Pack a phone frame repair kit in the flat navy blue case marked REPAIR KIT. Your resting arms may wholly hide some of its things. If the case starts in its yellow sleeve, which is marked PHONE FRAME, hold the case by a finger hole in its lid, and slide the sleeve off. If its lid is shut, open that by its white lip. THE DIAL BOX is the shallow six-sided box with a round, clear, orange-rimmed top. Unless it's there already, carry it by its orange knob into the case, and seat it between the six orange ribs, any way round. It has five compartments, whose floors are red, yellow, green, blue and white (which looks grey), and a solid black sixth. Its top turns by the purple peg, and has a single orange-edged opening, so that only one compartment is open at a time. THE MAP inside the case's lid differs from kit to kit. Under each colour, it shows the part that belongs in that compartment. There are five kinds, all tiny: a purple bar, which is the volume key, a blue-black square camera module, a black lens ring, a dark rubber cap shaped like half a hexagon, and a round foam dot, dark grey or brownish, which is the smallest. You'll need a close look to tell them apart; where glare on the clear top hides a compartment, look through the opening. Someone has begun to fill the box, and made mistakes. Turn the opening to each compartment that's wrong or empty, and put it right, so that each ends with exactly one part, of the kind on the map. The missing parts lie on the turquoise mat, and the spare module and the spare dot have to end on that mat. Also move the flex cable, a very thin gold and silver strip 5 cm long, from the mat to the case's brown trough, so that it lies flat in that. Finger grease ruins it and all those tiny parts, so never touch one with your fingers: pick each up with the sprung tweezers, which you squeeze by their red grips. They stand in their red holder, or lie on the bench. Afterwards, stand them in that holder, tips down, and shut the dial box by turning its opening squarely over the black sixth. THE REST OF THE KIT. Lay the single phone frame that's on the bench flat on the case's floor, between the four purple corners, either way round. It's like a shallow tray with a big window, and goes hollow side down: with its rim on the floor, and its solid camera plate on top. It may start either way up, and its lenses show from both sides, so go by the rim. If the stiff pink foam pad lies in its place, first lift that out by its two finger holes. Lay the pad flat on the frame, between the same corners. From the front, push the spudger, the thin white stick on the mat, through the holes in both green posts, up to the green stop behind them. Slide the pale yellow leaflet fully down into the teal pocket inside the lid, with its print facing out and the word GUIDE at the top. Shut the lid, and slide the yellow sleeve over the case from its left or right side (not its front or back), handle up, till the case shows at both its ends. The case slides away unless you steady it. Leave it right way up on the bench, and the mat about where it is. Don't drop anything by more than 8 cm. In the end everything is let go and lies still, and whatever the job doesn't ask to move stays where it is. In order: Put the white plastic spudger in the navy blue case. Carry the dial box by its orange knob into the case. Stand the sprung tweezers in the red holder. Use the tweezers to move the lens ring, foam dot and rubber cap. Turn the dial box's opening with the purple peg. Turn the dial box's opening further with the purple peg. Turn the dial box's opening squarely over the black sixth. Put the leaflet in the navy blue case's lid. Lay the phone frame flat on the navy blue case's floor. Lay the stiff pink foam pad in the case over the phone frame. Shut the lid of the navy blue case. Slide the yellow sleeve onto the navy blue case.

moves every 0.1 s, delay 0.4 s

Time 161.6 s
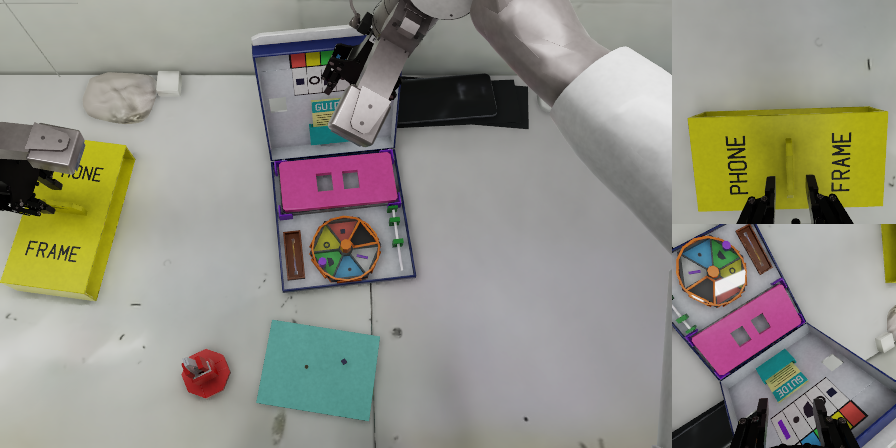C571 R506667352466594505415467542042e570600281 L406693327522597498486501401028e383600251

R506489512495515511500e512498497
R506491513495516511500e512497497
R509494514496516510500
R507495513496515511500
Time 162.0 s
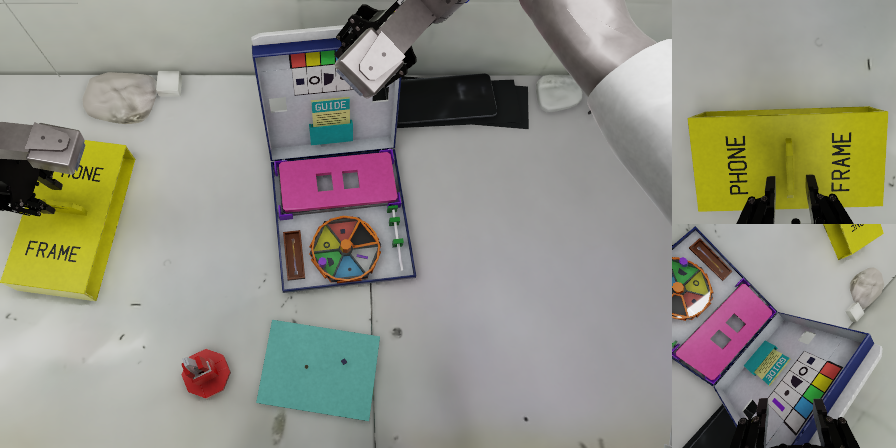C571 R509659357453588508434459563042e575600280 L406693327522597498486501401028e383600251

R506499511495514510500
R505502509495512509500
R503502507497509507500
R503502506498508506500
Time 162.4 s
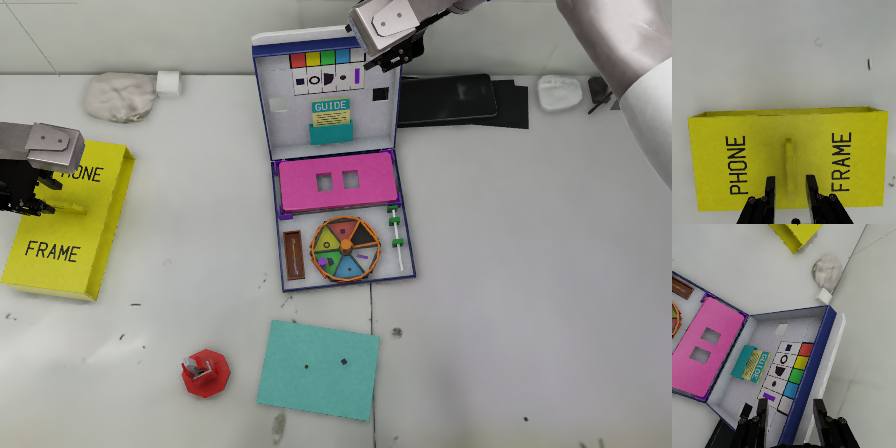C571 R511656363442580514457455578042e579600279 L406693327522597498486501401028e383600251

R502502505498507506500
R503503505497507506500
R503503505497507506500
R502502503499505503500
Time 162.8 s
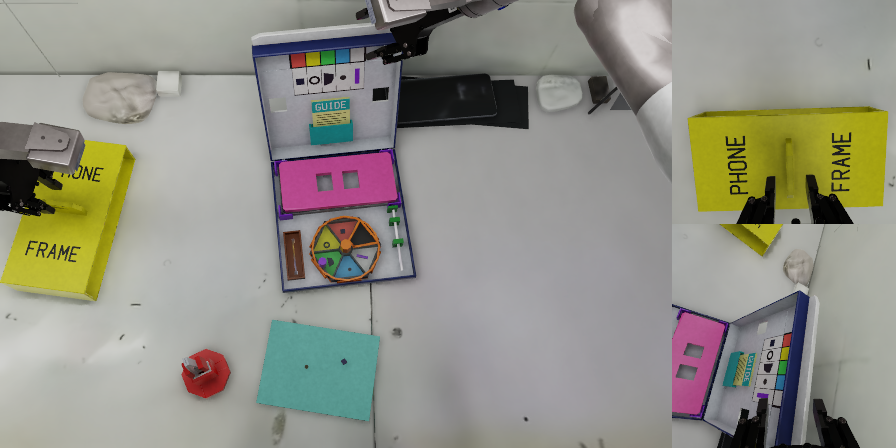C571 R512656366435574520476456586042e583603278 L406693327522597498486501401028e383600251

hold
hold
R501499501
R501499501
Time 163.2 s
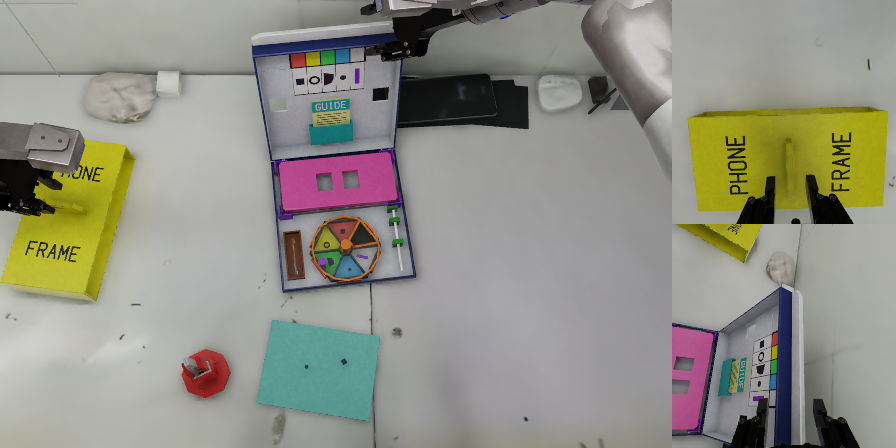C571 R513658369432569524489457590042e586605277 L406693327522597498486501401028e383600251

R501499501
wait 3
R494505503 L499514500
R488511505500500501500 L499529501
R484517504 L500528498
R484518504 L500518497
R491508492 L500509499
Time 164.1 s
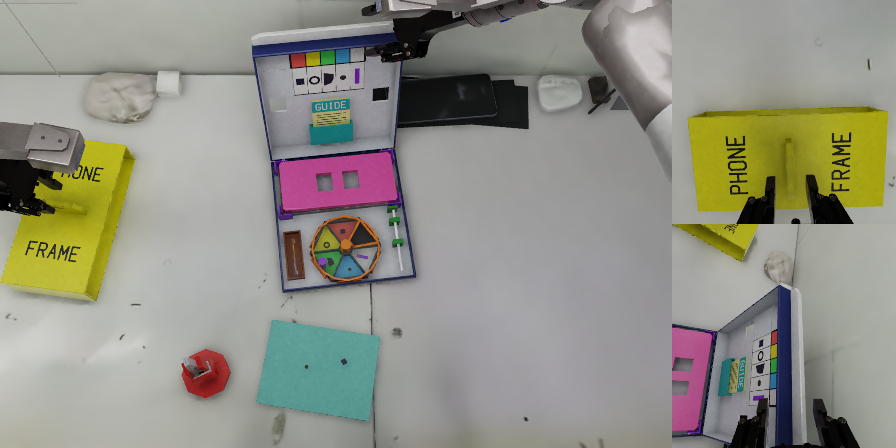C571 R513658369432569525490457590042e586606277 L406693327522597498486501401028e384600252

R498499480499500499500 L500506499
R505494471500500497500 L501503500
R505493465500501496500
R504495471
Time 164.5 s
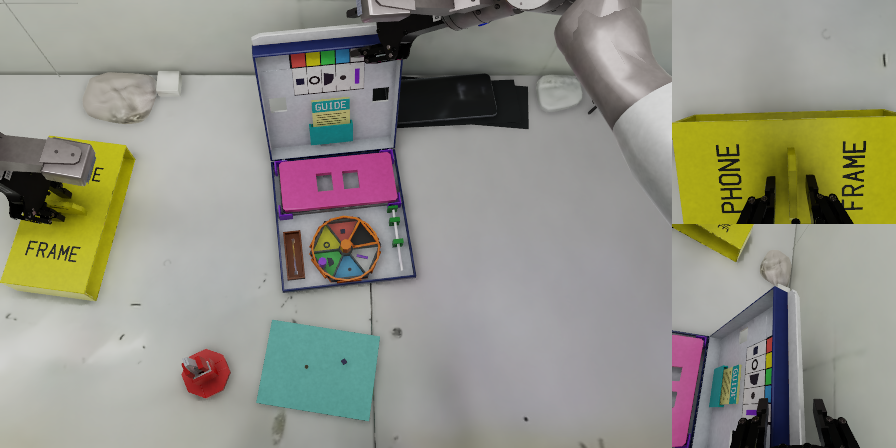C571 R508663371432568526490457590042e583608278 L406702327522597498487501401028e385603254

R503497471500500497500 L500501499500500499472
R504499467500501497500 L500501499500500499472
R503499472e520502487 L499501500500500500485
R503502472500500497490e519504487 L500500500500500500494
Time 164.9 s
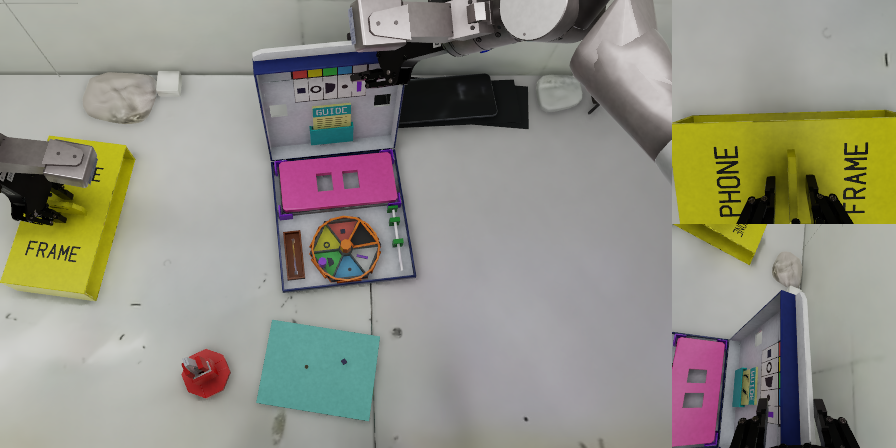C571 R509660360434571527491457590042e593604273 L406703327522597498487501401028e385603254

R503504466500501497490 L500500500500500500494
R501504473500500498494 L500500500500500500494
R502505475500500497492
R503509469500501496493
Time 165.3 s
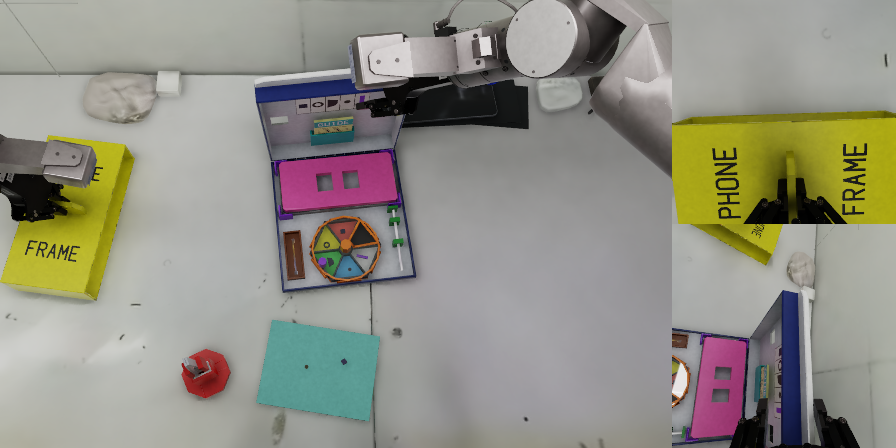C571 R510659349438573528490457590041e602602268 L406703327523597498486501401007e385603254

R502507475500500498495
R503510475499500498500
R504514471500502497500
R502512475
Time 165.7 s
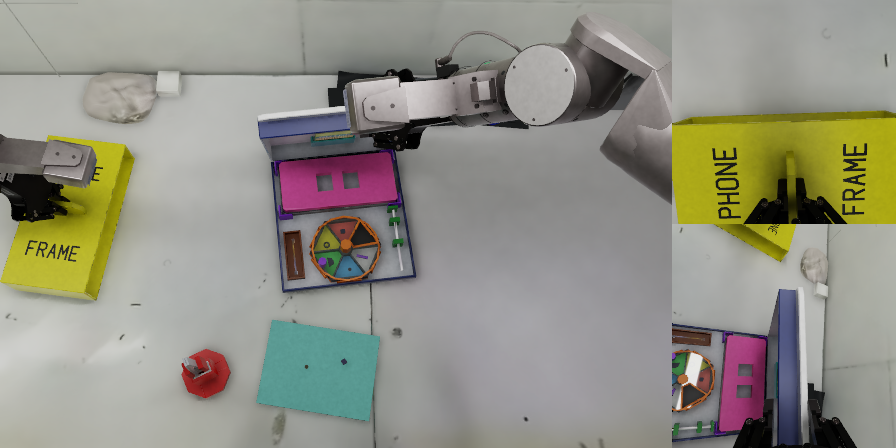C571 R511661338441575530490457590030e608603263 L406703327523597498486501401007e385603254

R502514475499500497500
R504520472500501496500
R502517475e507511492
R502519476498501498500e507513493
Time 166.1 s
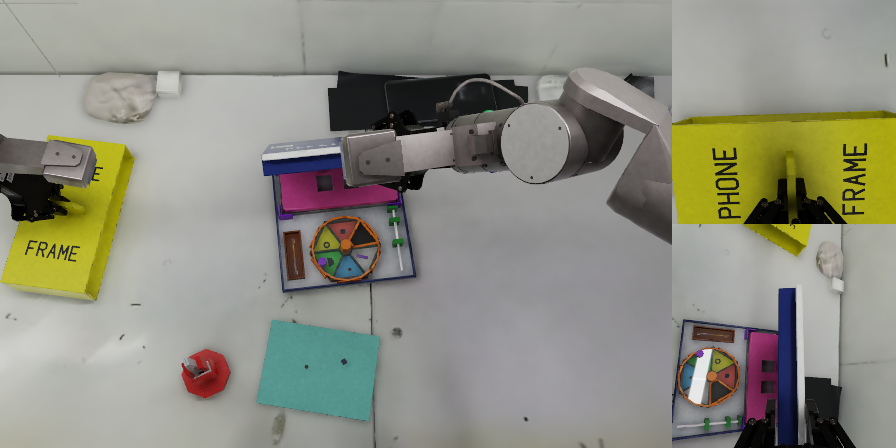C571 R512664329444577531490457590027e612603259 L406703327523597498486501401007e385603254

R502524474499502497500
R501520477
R502522478498500498500
R503527478499502497500
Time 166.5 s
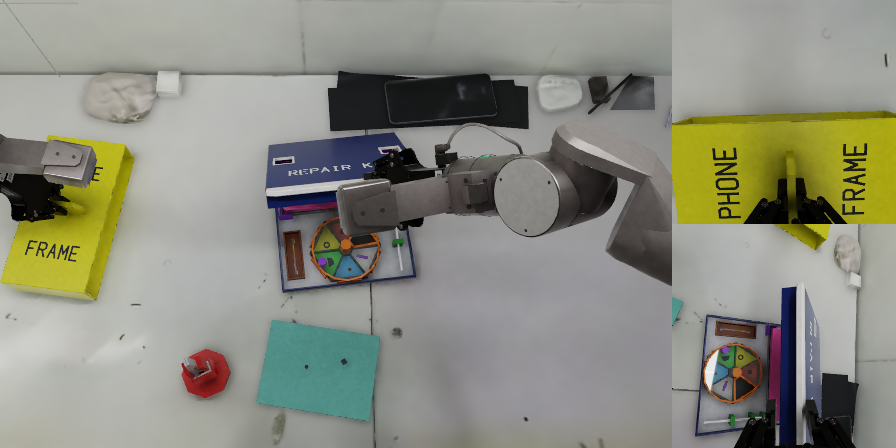C571 R513670319448579533490456589027e615605255 L406703327523597498486501401007e385603254

R502524479499501497500
R501525480499500497500
R502531482499501497500
R501527482498500498500
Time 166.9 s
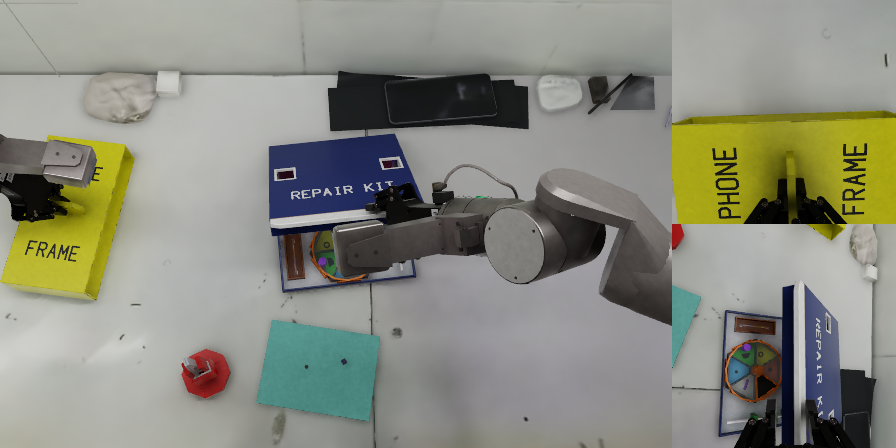C571 R514678311451580534490456589027e617609253 L406703327523597498486501401007e385603254

R500526484498500497500
R501528487499501497500
R500528486499501497500e497517502
R500524488e497515501
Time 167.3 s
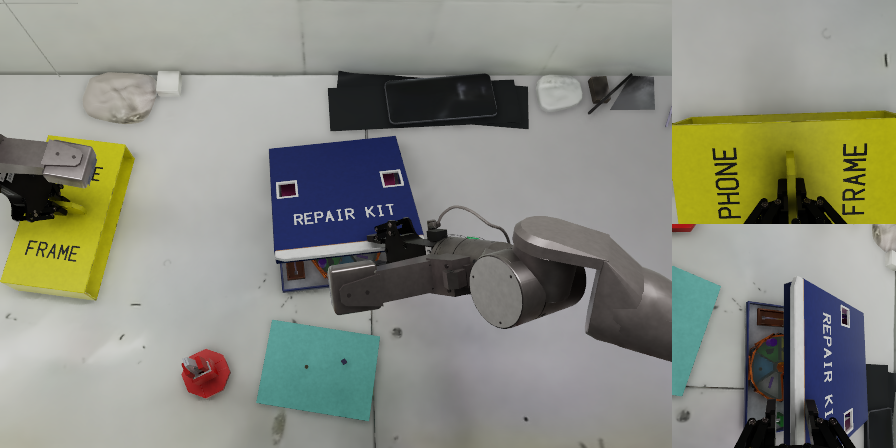C571 R515688305455582535490456589027e617612253 L406703327523597498486501401007e385603254

R498519490
R500516493499500499500
R500514495
R500510495
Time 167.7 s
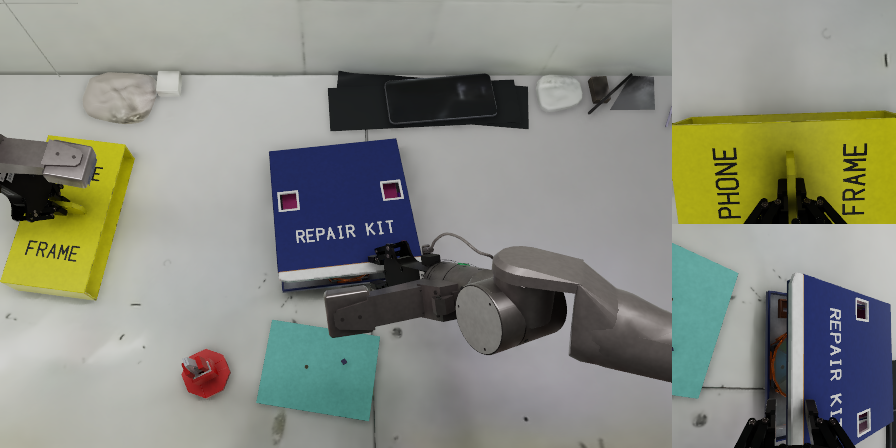C571 R515697302459584536490456589027e616616254 L406703327523597498486501401007e385603254

R500508496499500498500
R500509497
R499510497
R500508496
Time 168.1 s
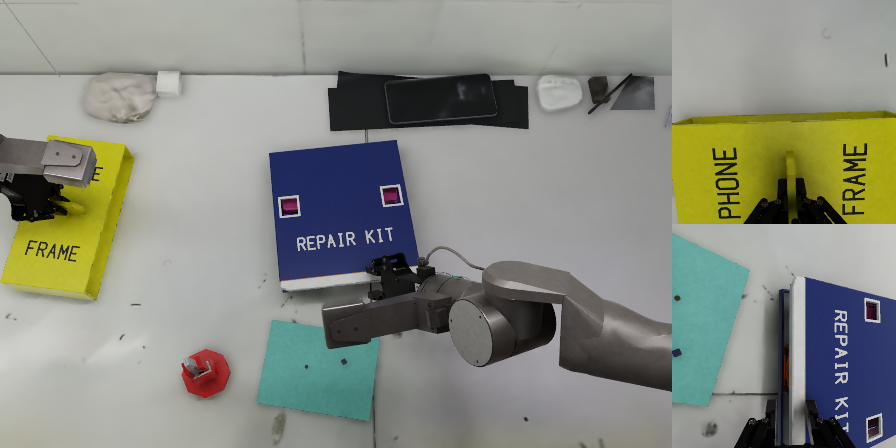C571 R515702300459584536490457590027e615619255 L406703327523597498486501401007e385603254

R500507497
R500508497
R501507496
R502507495
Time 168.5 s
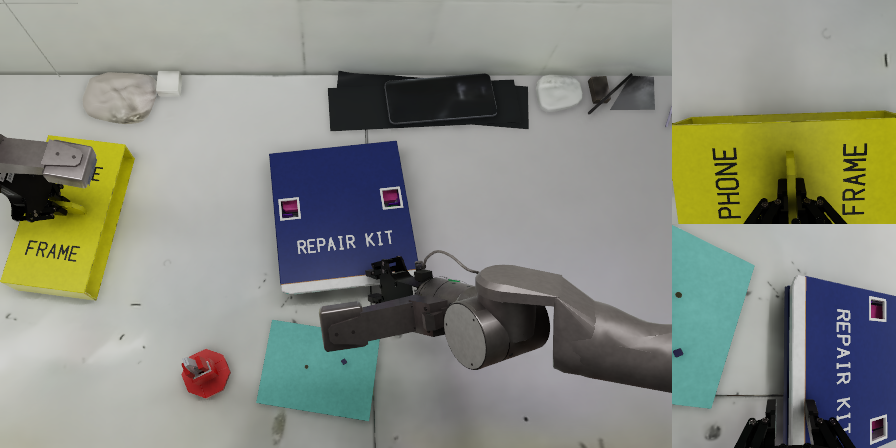C571 R515705299461584536490457590027e614620256 L406703327523597498486501401007e385603254

R502507495
R502507495
R502507495
R502507495
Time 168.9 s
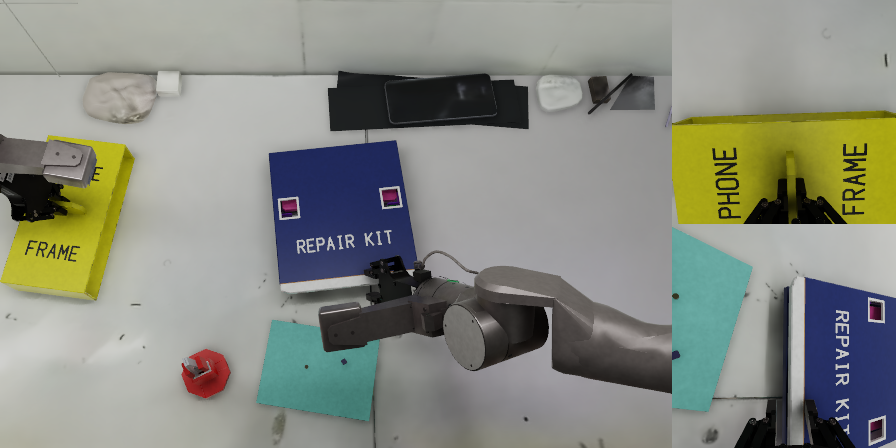C571 R515705300460584537490456589026e614621256 L406703327523597498486501401007e385603254

R502507495
R502507495
R502507495
R502507495
R501506495
R500503497
R500502498
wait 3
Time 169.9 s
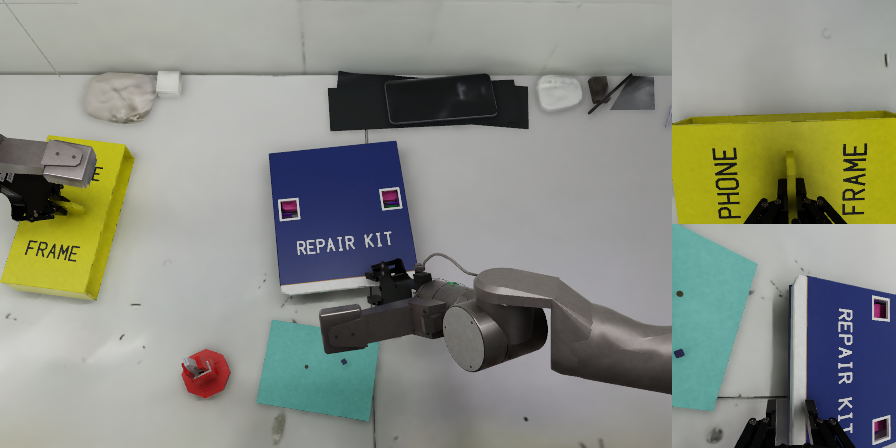C571 R515706299461584536490457590026e613621256 L406703327523597498486501401007e385603254

R500495499 L500498500
R500489499 L500495500
R500480501 L515492499500498500494
R500473504 L529491498500496500494
R499473504 L535491498500497499494
R504482512499500505500 L534491498500497499494
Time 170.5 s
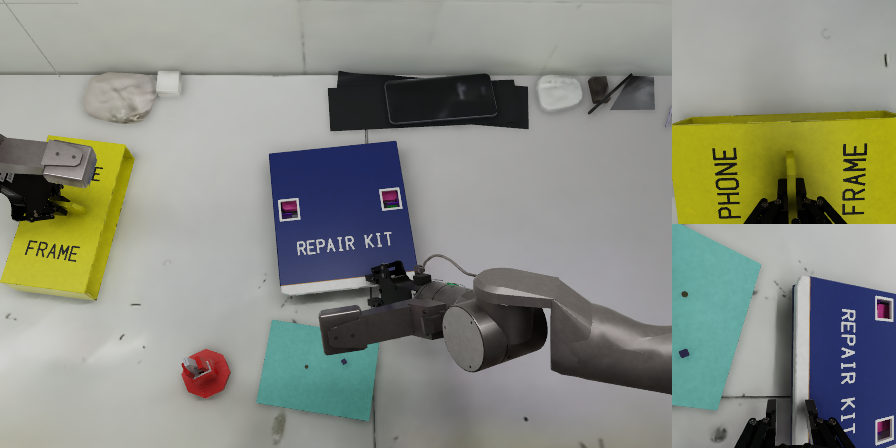C571 R515706298461585535489458590026e614620256 L406702327523597498486501401007e385603254

R509490518495499509500 L536492498501496500494
R515495523494500508500 L536493497501496500494
R514495523494499508500 L536494496500497499494
R513495522494499509500 L536496497500497499494
